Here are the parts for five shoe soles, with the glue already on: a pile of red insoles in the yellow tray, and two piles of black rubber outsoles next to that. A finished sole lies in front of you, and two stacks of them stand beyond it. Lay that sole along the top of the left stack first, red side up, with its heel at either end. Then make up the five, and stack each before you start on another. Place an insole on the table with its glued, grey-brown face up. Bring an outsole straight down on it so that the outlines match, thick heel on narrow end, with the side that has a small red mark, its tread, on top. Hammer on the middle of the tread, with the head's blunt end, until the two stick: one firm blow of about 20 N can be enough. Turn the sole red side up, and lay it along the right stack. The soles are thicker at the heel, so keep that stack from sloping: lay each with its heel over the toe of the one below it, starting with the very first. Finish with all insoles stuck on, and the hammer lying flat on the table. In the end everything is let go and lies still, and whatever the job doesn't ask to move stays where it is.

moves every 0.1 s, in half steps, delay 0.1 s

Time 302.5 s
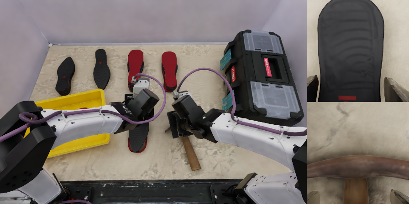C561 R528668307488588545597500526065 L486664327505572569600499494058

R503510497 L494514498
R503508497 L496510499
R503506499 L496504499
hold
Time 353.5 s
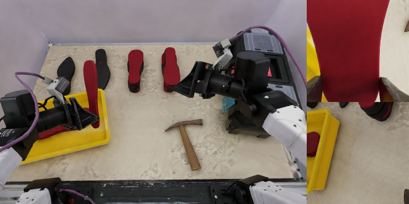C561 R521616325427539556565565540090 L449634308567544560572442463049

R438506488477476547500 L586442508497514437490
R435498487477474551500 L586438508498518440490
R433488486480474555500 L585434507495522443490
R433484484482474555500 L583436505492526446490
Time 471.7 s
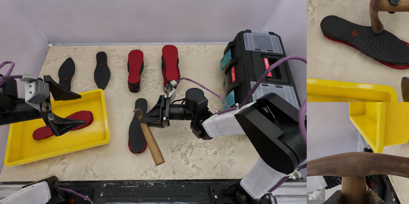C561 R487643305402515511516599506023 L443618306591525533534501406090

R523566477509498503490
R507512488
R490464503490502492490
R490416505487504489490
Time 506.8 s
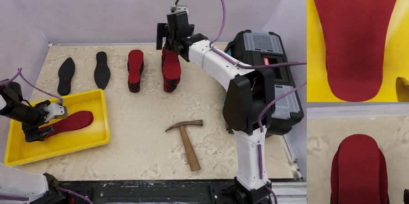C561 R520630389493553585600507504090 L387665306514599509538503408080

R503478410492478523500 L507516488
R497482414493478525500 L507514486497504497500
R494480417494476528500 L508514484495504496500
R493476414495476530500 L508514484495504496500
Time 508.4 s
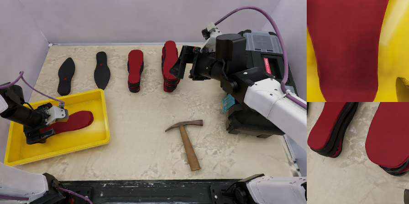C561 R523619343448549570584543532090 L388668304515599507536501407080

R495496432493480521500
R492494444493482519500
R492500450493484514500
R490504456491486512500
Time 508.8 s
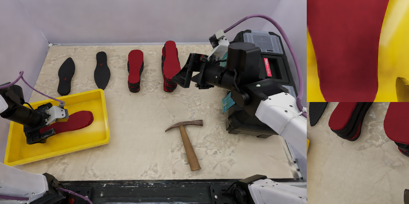C561 R524617334440545566578550537090 L388668304515599507536501407080

R493504461491486512500
R493506466492488510500
R496510471491490507500
R496514471489490507500
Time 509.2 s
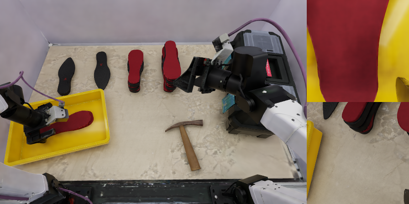C561 R523616329435542563574554540090 L388668304516599507536501407080

R495512473491490507500
R498514471489492507500
R496516475490492505500
R495514483490494503500
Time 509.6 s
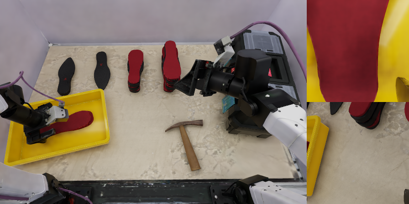C561 R523615327433541562572556542090 L388668304516599507536501407080

R496516488490494503500
R498518489489496500500
R499520491489496500500
R499520491489496500500
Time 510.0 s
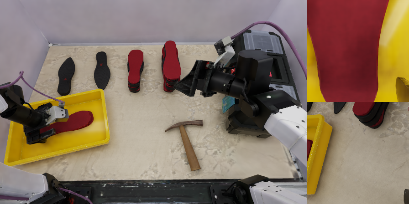C561 R523615326432540561571556542090 L388668304516599507536501407080

R498518493491498501500
R498516495494498500500
R499514497
R498510499
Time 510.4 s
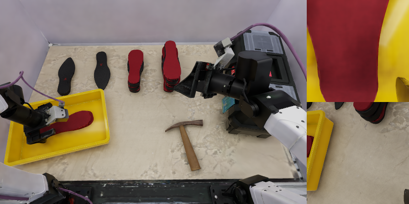C561 R523616325431542559570558542090 L388668304516599507536501407080

R500506500
R499504502
hold
hold
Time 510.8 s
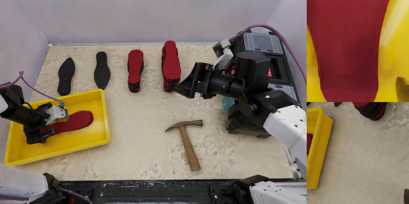C561 R523617325431543558570558541090 L388668304515599507536501407080

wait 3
L500500500500500500460
L500500500500500500460
L500500500500500500460
L500500500500500500460
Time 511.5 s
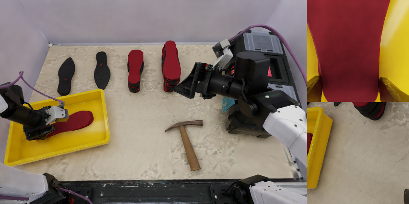C561 R523617325431543558570558541090 L388668304515599507536501407050

L500500500500500500460
L500500500500500500460
L500496500
L500492500
L500480500
L500470500
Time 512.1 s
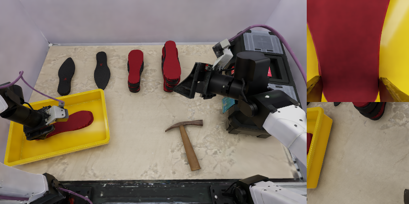C561 R523617325431543558570558541090 L388667304515599508536502407049

L502456501
L503446503501498498490
L516444504504492495490
L527446501507484492490
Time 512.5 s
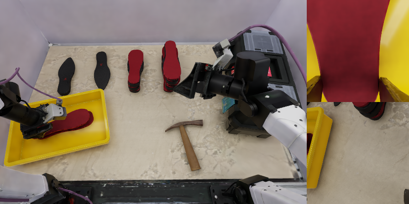C561 R523617325431543558570558541090 L388661305515598509536503407049

L549454501512474485490
L562458505516466478490
L574464507520460475490
L585474505522458470490
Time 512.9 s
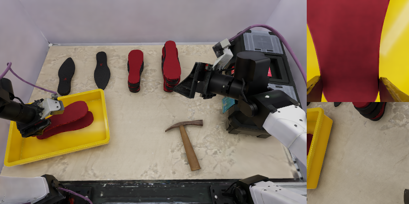C561 R523617325431542558570558541090 L393653305517596520549509414049

L589478507522454470490
L585478512524452468490
L582474519525454466490
L582474521524456464490
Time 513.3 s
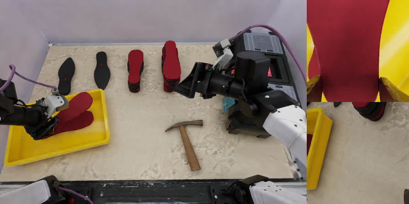C561 R523617325431542559570558541090 L405650303523591534567511427049

L583474523520460456490
L583472523520462452490
L585470524517466447490
L585468524516470444490
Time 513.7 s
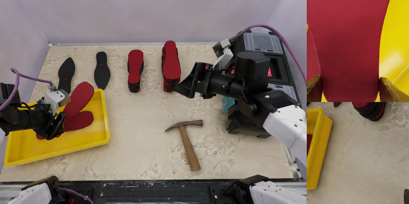C561 R523617325431542559570558541090 L415646304530583548581504442049

L589466526517474442490
L589464526515476442490
L589462524515478442490
L589458526513480441490
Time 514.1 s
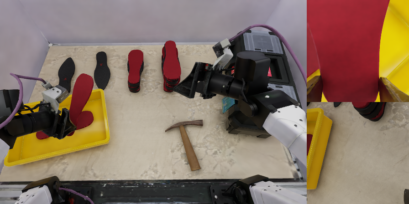C561 R523617325431542559570558541090 L427643305541571557587487453049

L588456527511484440490
L586454527507490439490
R496500499497498503500 L586454527503496437490
R492500497495498507500 L587452525500500436490
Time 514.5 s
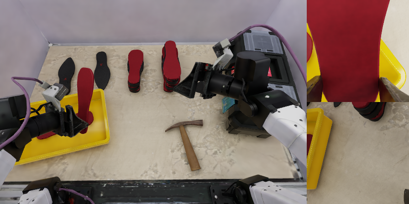C561 R523617325431542559570558541090 L438639306553557562585465459049

R481500495492494516500 L587450523500504436490
R470498494489490524500 L588448521497506437490
R455496488483484534500 L586448520497508437490
R445492487480480544500 L586446520496508439490
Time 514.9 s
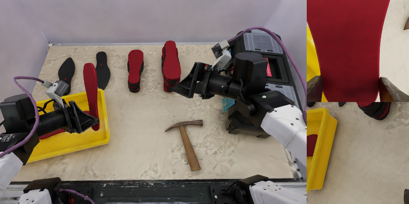C561 R521618325427540556566565539090 L449635307567543560571442461049

R438486484480478550500 L585446518494512440490
R436482483478476554500 L585442518493514442490
R433476484480476555500 L583440517490520445490
R432470482482474555500 L581442516487524448490
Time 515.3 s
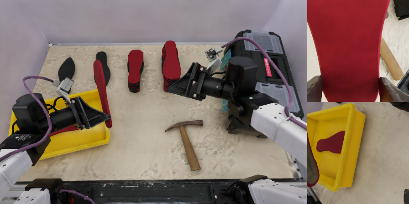C561 R514621325417529547547582533090 L461631308579529554552422465049

R431466479484472556500 L581440512486526450490
R432462477483472558500 L581440510485528452490
R433460480486474557500 L580436508487530453490
R433458478487476553500 L580434508489530454490
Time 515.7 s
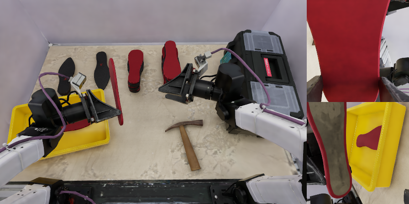C561 R504622324407513536523594525090 L472628309590517541530408473049

R435456479492480546500 L571432509492526457490
R435454479497484539500 L564426510498524459490
R440458483501488528500 L547428511506518466490
R447462487504494518500 L533438510511512474490
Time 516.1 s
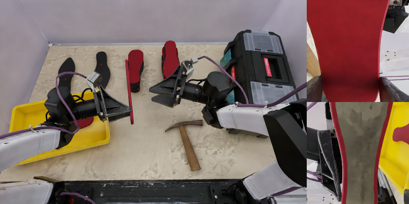C561 R494621320404498526503598520090 L481625309595506529511402484049

R455466496504498512500 L523450506513508481490
R466468507505502508500 L517460506513506488490
R470472513506502506500 L516468508512504491490
R474476514505504504500 L514476509511502493490
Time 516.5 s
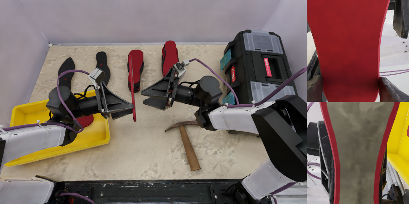C561 R489619318403495525500598520090 L482621309596500527505402482049

R472478513505504504500 L512480509513502494490
R471480511505502504500 L512482509512502496490
R473482509 L512484509512502496490
R475484510 L510484508510500497490
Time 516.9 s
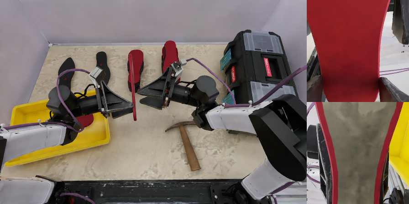C561 R486619318403494525499598520090 L483620310597498526504402481049

R477482511 L507488505508500496490
R480482510 L503492503
R483482511 L501498504
R488484510
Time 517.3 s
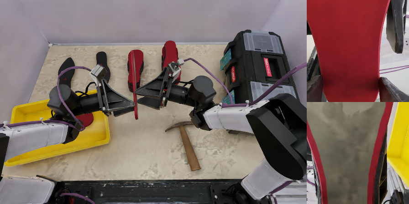C561 R485619318403494525499598520090 L484618310597496525502403477049

R490484511
R490484511
R490484511
R490486509
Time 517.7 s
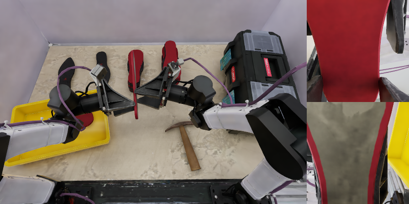C561 R484617319404493525498598522090 L484618310597496525502403477049

R492496504
R496504501
R500508500
R500506500
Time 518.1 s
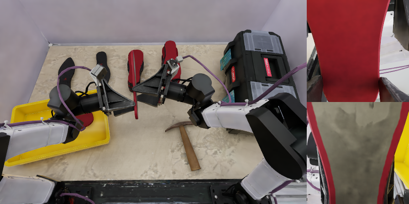C561 R483616320404492526498597522090 L484618310597496525502403477049

hold
hold
hold
hold
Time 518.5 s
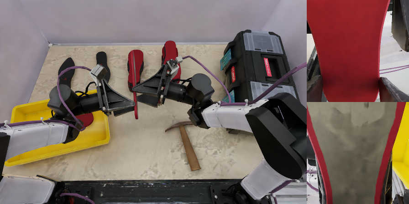C561 R483617320404493526498598522090 L484618310597496525502403477049

R502500501500500500460
R502500501500500500460
R502500501500500500460
R500500500500500500460
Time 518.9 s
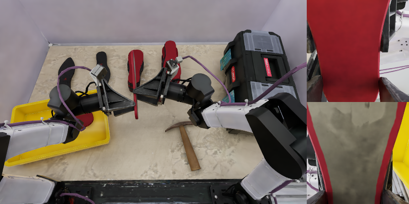C561 R483617320404492526498598522052 L484618310597496525502403477049

R500500500500500500460
R502500501500500500460
R500500500500500500460
L500500500500498500540
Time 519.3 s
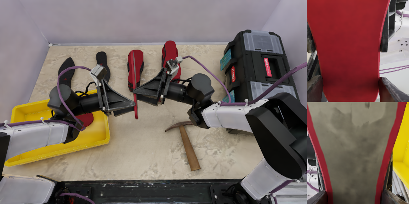C561 R483617320404492526498598522050 L484618310597496525502403477049

L500500500500498500540
L500500500500498500539
L501500498500500500505
hold
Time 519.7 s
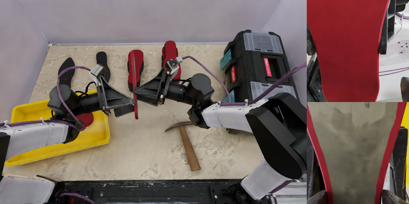C561 R483617320404493526498598521050 L484618310596496526502403477089

L499500496
hold
R504498499 L495500496
R506498500 L491500495
R513498500 L481500495
R519498500 L469502491
R527500497501500498490 L452502491
R533502497 L440502489499500502500
R531510490500500487490 L432502493502496505500
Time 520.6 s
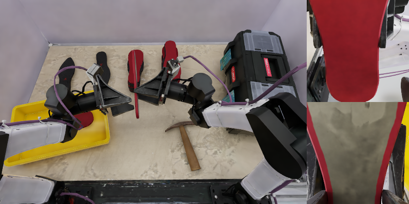C561 R485617321404493527499598521050 L479619312596496529503402479089

R526516482501500479490 L429502496505492508500
R518524474499502468490 L424510511505484515500
R510532472498504459490 L422524523504476518500
R508538477496504464490 L443528518500482517500
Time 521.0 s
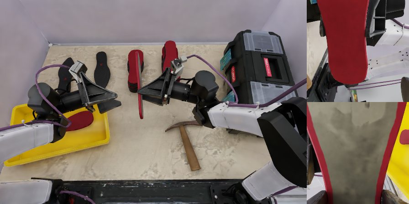C561 R488619320404503529510597522050 L467617316592499539509403477089

R503550480493506459490 L444528525501480520500
R499554480493506455490 L443526535503474522500
R496538482496506463490 L447518536506476519500
R497526484500506460490 L438514543508472524500
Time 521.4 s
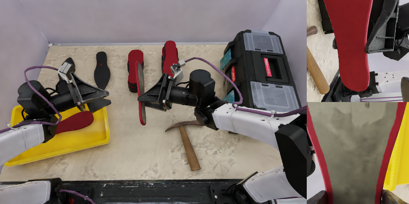C561 R487628317408524530530594516050 L459620320587507550519404480089

R499526485502508458490 L434520547507472528500
R500520487500508464490 L443518541506476525500
R499524485501508462490 L438520543506476530500
R503530486498508457490 L435526545503476533500
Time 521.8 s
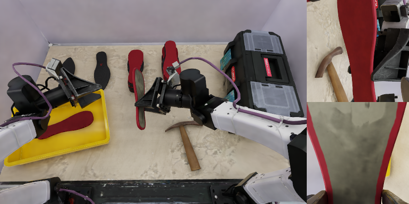C561 R487633316415541533547587514050 L451623327578515560532407482089

R502520490500508464490 L442522537504480531500
R500520487501508462490 L436526543502476535500
R505530487498510457490 L431536543497476537500
R505526487498508463490 L442532537497480531500
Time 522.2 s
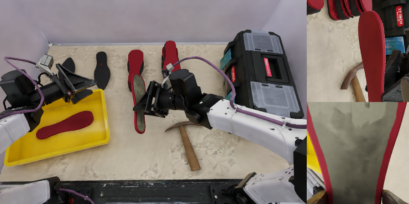C561 R486637314425557535563577511050 L443625333568526569547413486089

R502532488497508461490 L434536542496480535500
R507546488495510456490 L429542543493480538500
R508544490495508460490 L440536538492484533500
R507544486494508457490 L432536541491486537500
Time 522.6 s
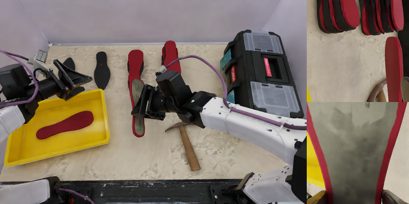C561 R484642311438570536576564509050 L434629340555537574561421494089

R509542486495510454490 L430542541490486541500
R508532490496510463490 L439538533490490535500
R507538486496510458490 L434542536488490538500
R514544484495514454490 L429544538485490541500
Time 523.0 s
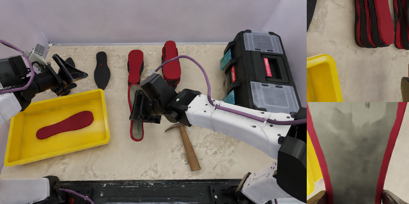C561 R483647310452580536587549507050 L427633346544549575573431502089

R512534490495512460490 L440536531488492534500
R511538487496514458490 L432540535486492538500
R516540485494516453490 L428544534483492541500
R517530489495516462490 L439536529485494535500
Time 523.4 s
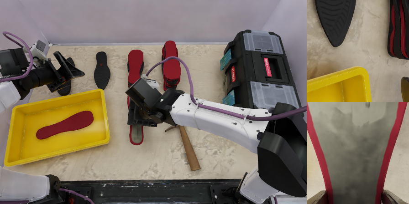C561 R482653308469588536595532504050 L419637352532560573583445509089

R516536485495516460490 L435540534482498538500
R524540481495516456490 L432546531479500539500
R522530487496516463490 L444538526482502532500
R517534487497514467490 L441544528479502535500
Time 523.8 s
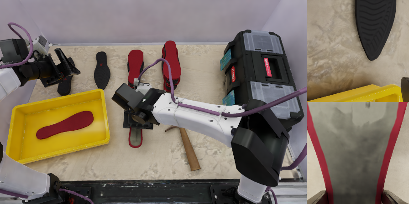C561 R480658307485592535599515501050 L410642359519570569591461515089

R527536484498514470490 L439548523474504537500
R524526492500512477490 L447538523478504530500
R519528494500510483490 L448540522477506530500
R519526494500508487490 L454542511475506527500
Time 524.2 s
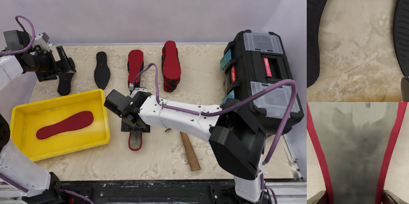C561 R482663305496594534600505499050 L402647363508578562595476518089

R518524498502508490490 L453538517477506528500
R516522497501508492490 L462532512481506523500
R514524497501508492490 L471530504482506519500
R514524497502508494490 L476526502484506515500
